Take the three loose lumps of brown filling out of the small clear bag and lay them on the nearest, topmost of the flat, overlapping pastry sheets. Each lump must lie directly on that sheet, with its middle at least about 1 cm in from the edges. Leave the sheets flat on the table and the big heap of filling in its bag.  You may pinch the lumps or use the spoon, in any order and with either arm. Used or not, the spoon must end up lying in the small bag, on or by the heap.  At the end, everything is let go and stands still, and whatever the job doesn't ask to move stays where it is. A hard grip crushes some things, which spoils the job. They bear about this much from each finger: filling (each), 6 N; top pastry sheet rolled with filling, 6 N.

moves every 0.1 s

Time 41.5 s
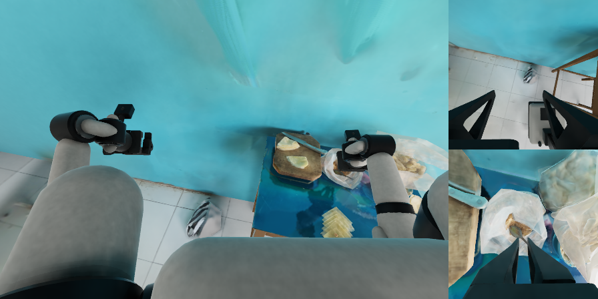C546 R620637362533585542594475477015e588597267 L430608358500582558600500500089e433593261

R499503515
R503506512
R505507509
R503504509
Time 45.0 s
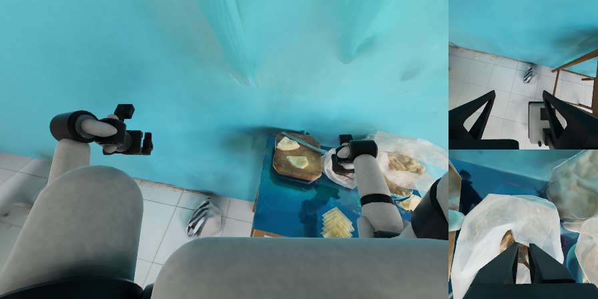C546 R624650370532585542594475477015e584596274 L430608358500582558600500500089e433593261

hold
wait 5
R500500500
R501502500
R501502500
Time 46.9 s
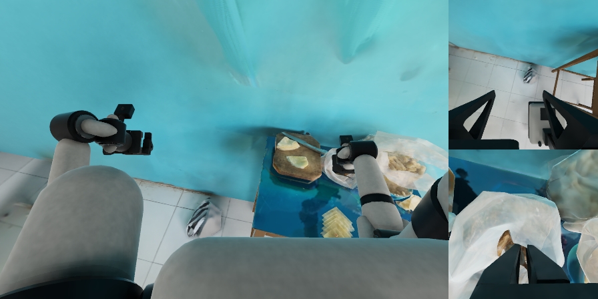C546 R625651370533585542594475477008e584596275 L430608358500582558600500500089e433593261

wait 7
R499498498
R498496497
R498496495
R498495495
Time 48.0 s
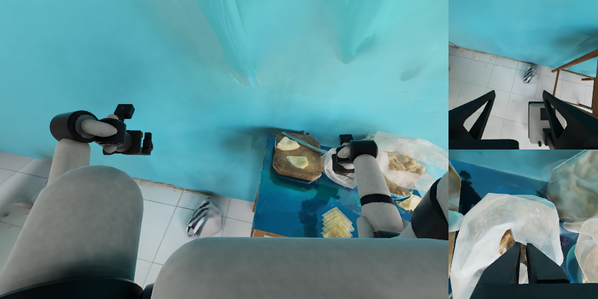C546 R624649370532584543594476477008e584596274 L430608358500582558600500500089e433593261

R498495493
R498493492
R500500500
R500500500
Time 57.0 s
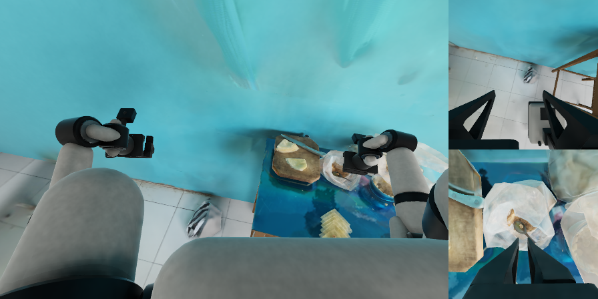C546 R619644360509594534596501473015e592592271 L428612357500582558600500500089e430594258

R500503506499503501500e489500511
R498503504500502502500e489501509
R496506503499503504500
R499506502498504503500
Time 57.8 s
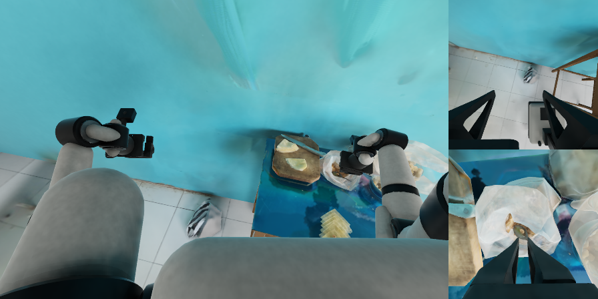C546 R618648362508595530594503467015e588591277 L428612357500582558600500500089e430594258

hold
hold
R499501502495499495500
R498503503491498490500
R493503506489497488500
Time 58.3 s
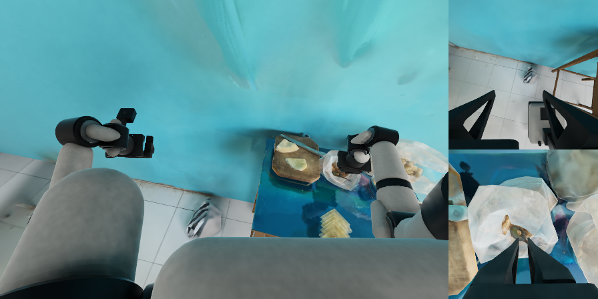C546 R619649362515596525594494468015e587590280 L428612357500582558600500500089e430594258

R494504506489497488500
R495504505489497489500
R495503505490497489500e479487525
R497499505495498493500e481494516
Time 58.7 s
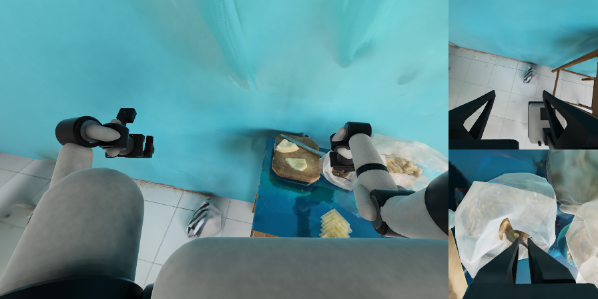C546 R619651364534594509592470475015e581584289 L428612357500582558600500500089e430594258

R491503506497499499500
R497506501497500499500
R501504501498499498500
R501504501
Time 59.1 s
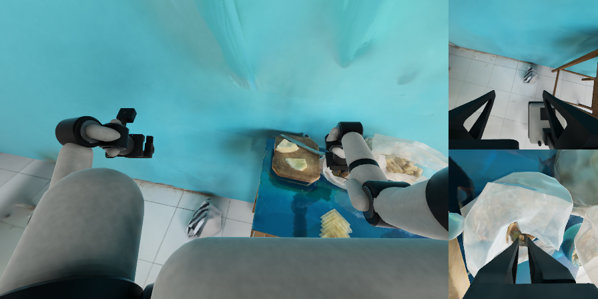C546 R618653364535593506591467476015e578582293 L428612357500582558600500500089e430594258

R501504502e492497505
R500503500e492500503
R495502500
R496502500
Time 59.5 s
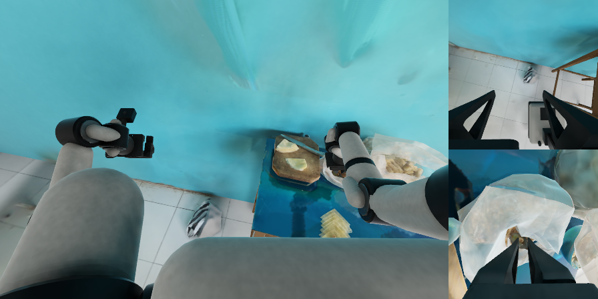C546 R619654365536593506591466477015e577582294 L428612357500582558600500500089e430594258

R498503498
R498501499
R498501499
R498501499
R499501499
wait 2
R499500499
R499501499500501499500
R500504498
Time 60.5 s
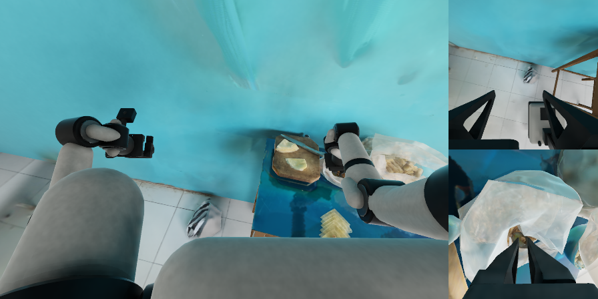C546 R618655364535593506591467476015e576582294 L428612357500582558600500500089e430594258

R500503499
R502503499
R503502500500500500500
R502502499
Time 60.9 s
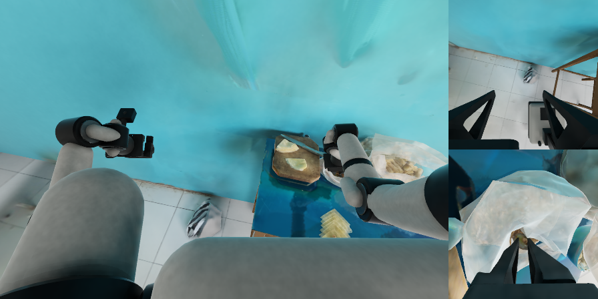C546 R618656365535593506591467476015e576582294 L428612357500582558600500500089e430594258

R502500499e495500501
R503500499e495500501
hold
hold
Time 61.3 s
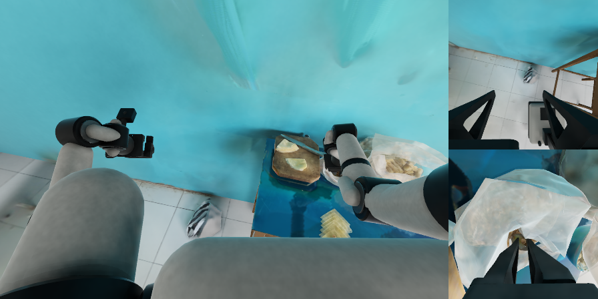C546 R618656365535593506591467476015e575582294 L428612357500582558600500500089e430594258

hold
hold
R502499500
R501499500500500500492
R501500500500500500492
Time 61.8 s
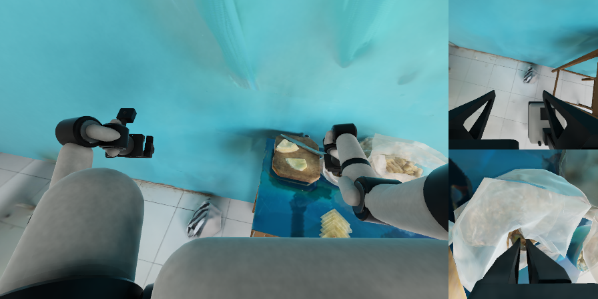C546 R618656364536593506591467476010e575582294 L428612357500582558600500500089e430594258

hold
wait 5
R499498500
R498496499
R498493499
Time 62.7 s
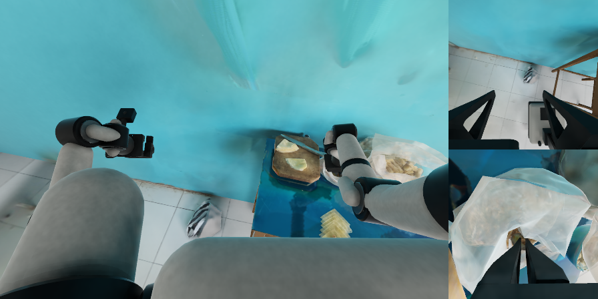C546 R618656364536593506591467476008e575583294 L428612357500582558600500500089e430594258

R497494498
R497492498
R496491498
R496490497
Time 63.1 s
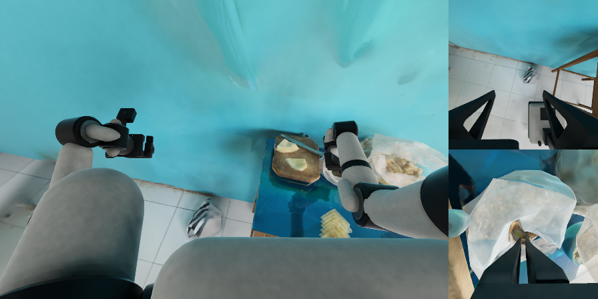C546 R617652364536593506591467476008e574585292 L428612357500582558600500500089e430594258

R496490496
R497494497
R498498499
hold
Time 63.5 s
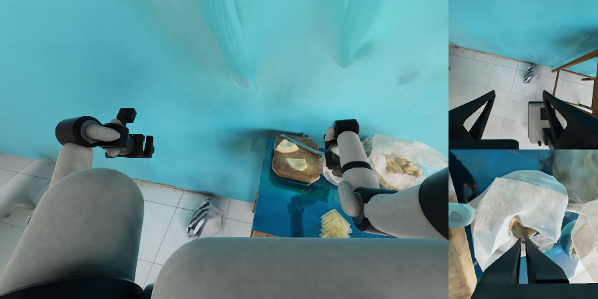C546 R616651363536593506591467476008e575586291 L428612357500582558600500500089e430594258

hold
hold
hold
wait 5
R499493497505498500500
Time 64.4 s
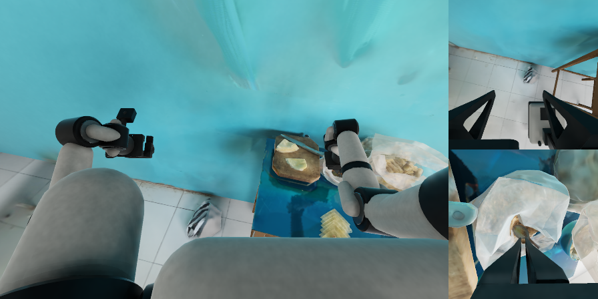C546 R616650363535593508591467476007e575588289 L428612357500582558600500500089e430594258

R497487495510495500500
R496486488513494500500
R495489481514493501500
R491494473508493503500
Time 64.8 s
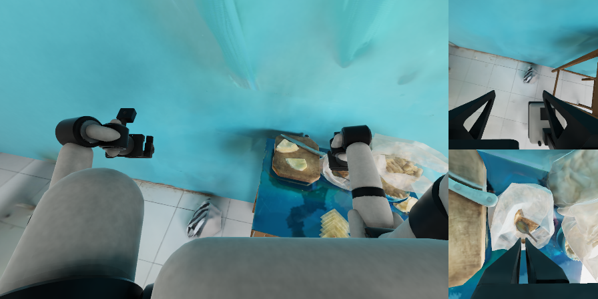C546 R612643360533590529594472480007e579598273 L428612357500582558600500500089e430594258

R490498466501494504500
R490500465498493505500
R495498463499493503500
R496500466499494502500
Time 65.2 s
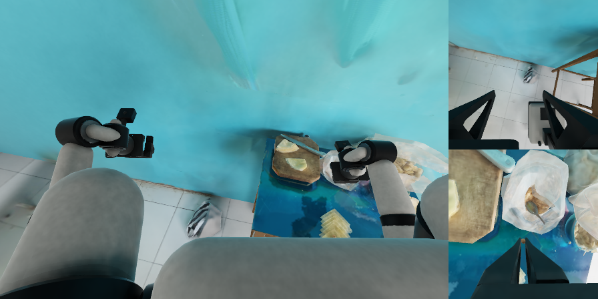C546 R606642347521592532598481491007e589600258 L428612357500582558600500500089e430594258

R492503467498494503500
R489502466499493504500
R492500465499494504500
R493502476499496503500
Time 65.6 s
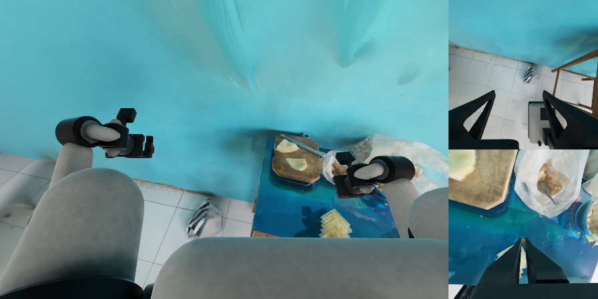C546 R601643334513594532599486500007e593600244 L428612357500582558600500500089e430594258

R493502477499495503500
R489499472500494504500
R488500466500493504500
R491503477499495504500
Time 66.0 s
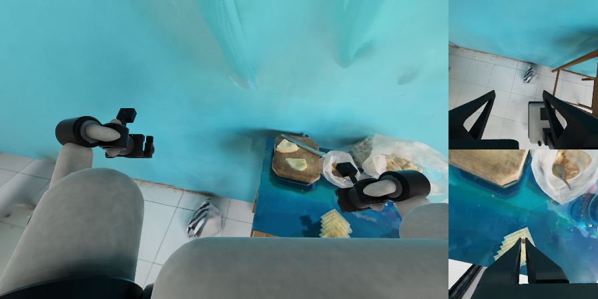C546 R596643323505595532599492509007e596597233 L428612357500582558600500500089e430594258

R492502477499495503500
R489499474501494504500
R488501473500494504500
R489507473498495504500
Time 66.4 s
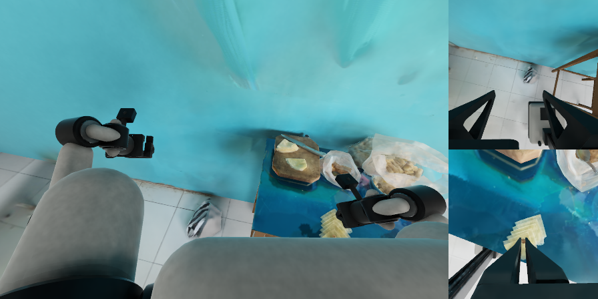C546 R591644313495595532599500517007e600592223 L428612357500582558600500500089e430594258

R493507476499496501500
R496506482498497500500
R496509486497498499500
R498507491498500499500
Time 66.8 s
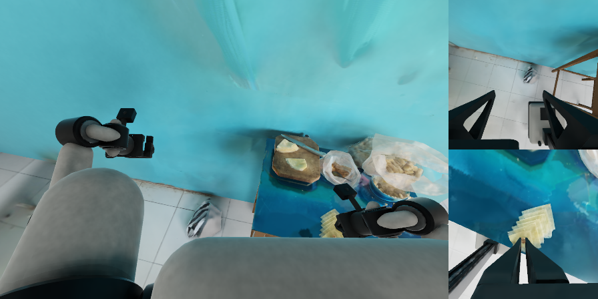C546 R588647306493596528598501521007e606584219 L428612357500582558600500500089e430594258

R498508491
R497507492498501499500
R498505495
R499503498
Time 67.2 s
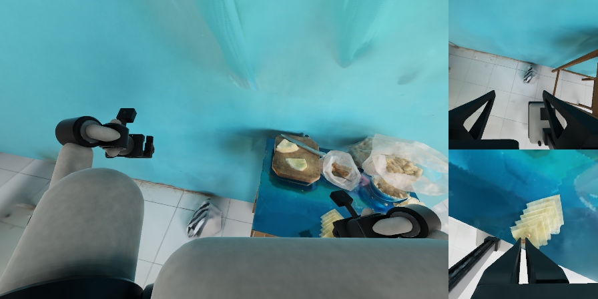C546 R586650302494597525598501520007e606584218 L428612357500582558600500500089e430594258

R500502499500500499500
R500503497
R500504497499500499500
R501503498
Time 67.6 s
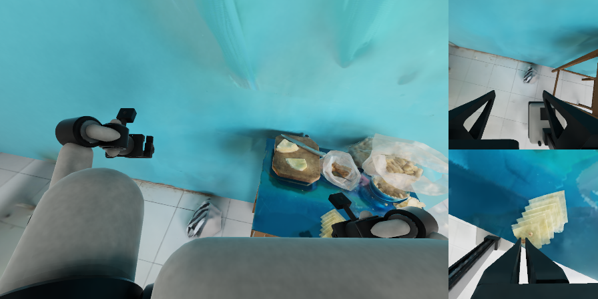C546 R586652300494597524598501521007e606583217 L428612357500582558600500500089e430594258

hold
R503499502e497503499
R503499502e497503499
R502499502
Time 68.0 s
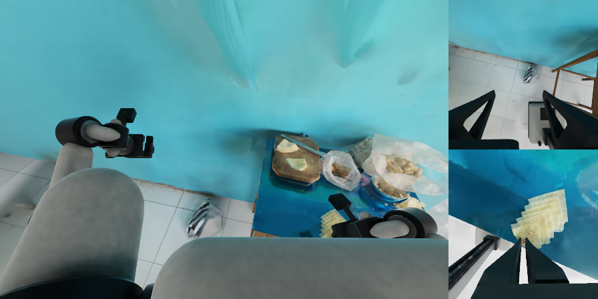C546 R586652300495597524598500521007e606584217 L428612357500582558600500500089e430594258

R501499502
R501499502
R501499502
R502498502
R502499502
hold
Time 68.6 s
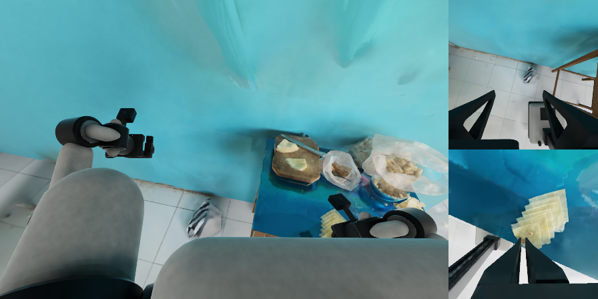C546 R586652300495597524598500521007e605584217 L428612357500582558600500500089e430594258

hold
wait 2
R500503501
R500505502
R499504502e492508498
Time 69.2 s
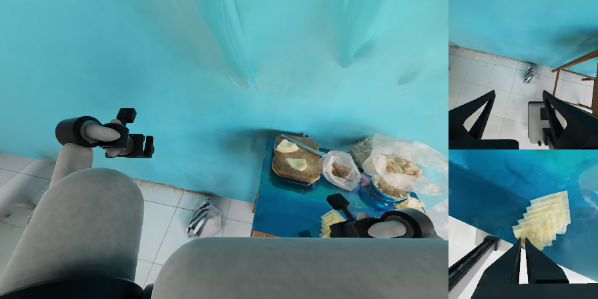C546 R586653301495597525598500521007e605584218 L428612357500582558600500500089e430594258

R501505501e490510497
R497506499
R497506499
R499505500
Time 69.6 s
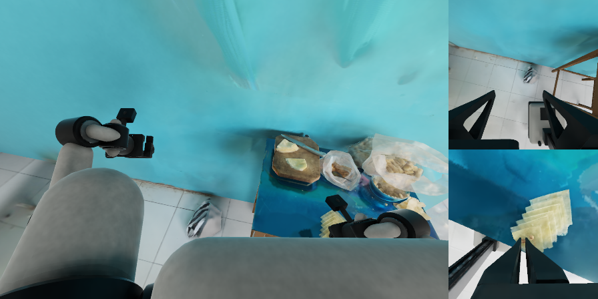C546 R586655301495597524598499521007e603586217 L428612357500582558600500500089e430594258

R500503501e495504498
Re494505498
R498500499
R498500499
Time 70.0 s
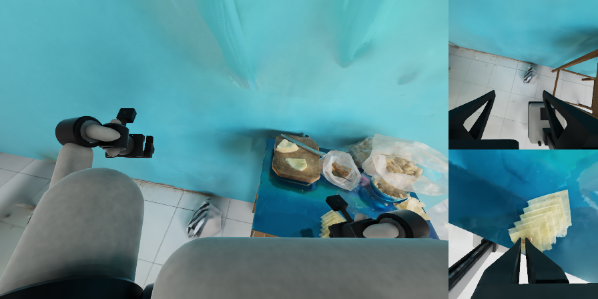C546 R586656302495597525598499521007e602588217 L428612357500582558600500500089e430594258

hold
R499500498
hold
R500500499500500500510
R500500499500500500510
R500500500500500500506
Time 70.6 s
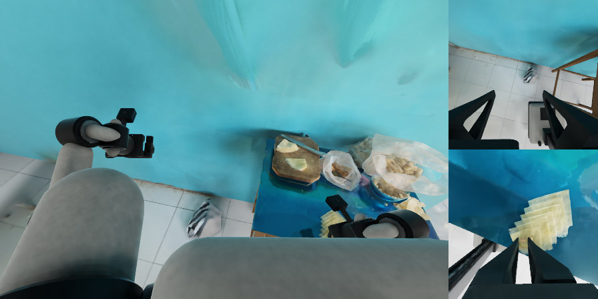C546 R586656302495597525598500521016e602588217 L428612357500582558600500500089e430594258

hold
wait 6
R500492500
R500486501
R502476504
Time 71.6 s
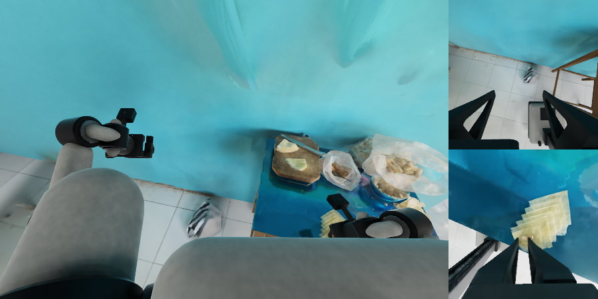C546 R586653301494597524598502520016e602587217 L428612357500582558600500500089e430594258

R504471506
R509474514501501498500
R511476519501503498500 L499499498
R515483529502506498500
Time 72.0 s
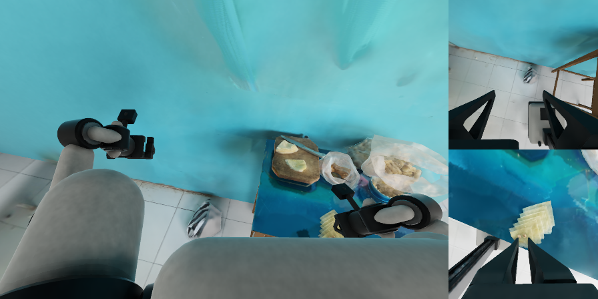C546 R589648307496597524598499519016e604591223 L428616357500582558600500501089e430596257

R519490534503508497500
R517493529503507497500
R516492528503506498500
R518494530502507497500
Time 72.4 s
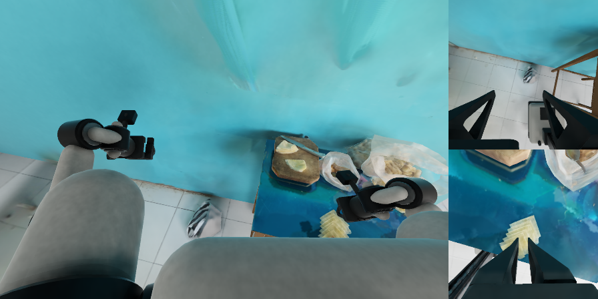C546 R596647318502596527599495510016e599597232 L428616357500582557600500501089e430596257

R522494534502508496500
R511494523502505498500
R514494522501505498500
R517496526500506497500
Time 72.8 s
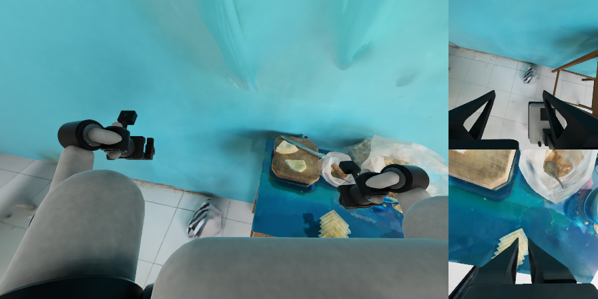C546 R602647328507596527600492502016e597600241 L428617357499582558600500501089e430596257

R522492533502508496500
R513491523503505498500
R511495521501504498500
R516496527501506497500
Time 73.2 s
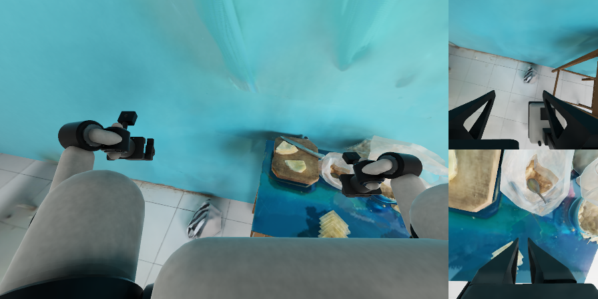C546 R608646338513595528599488494016e596600251 L428617357499582558600500501089e430596257

R520492534502508497500
R512492523502505498500
R511494523503504498500
R516497527502506497500
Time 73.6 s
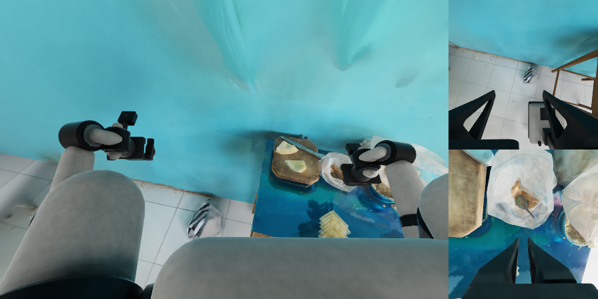C546 R615646347519594528598485486016e594599260 L428617357500582558600500501089e430596257

R516494526502506497500e492498527
R513493526503505498500e490498526
R509499524502504500500
R508500517501503499500
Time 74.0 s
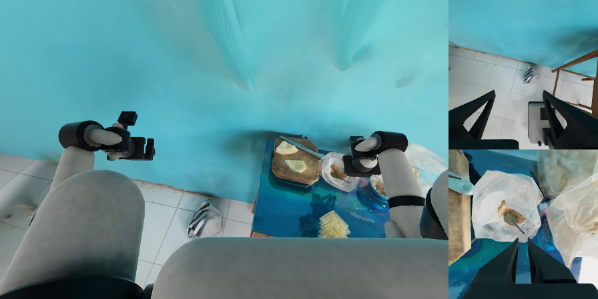C546 R621645356525593527596481478016e591597269 L428617357499582558600500501089e430596257

R505502513
R504506510e497500509
R504508507e496501508
R502506507
